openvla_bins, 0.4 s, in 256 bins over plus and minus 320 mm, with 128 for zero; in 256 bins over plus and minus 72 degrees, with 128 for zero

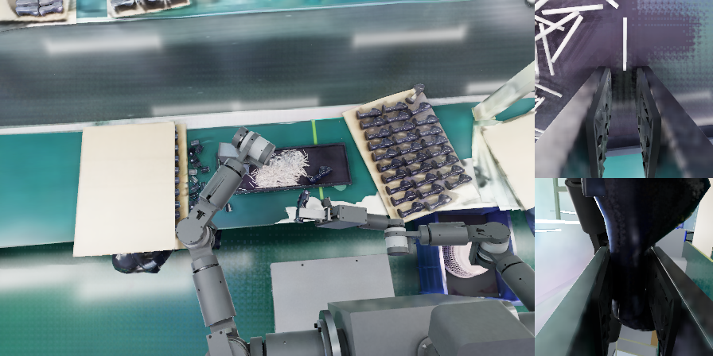R 97 100 955, -96 -13 -25, -28 24 93, 17. L -69 -53 1179, 1 17 98, -100 -8 2, 12. Camera 1139, 0 -27 -96

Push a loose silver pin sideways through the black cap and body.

128 128 128 128 128 128 0 128 128 130 128 128 128 33
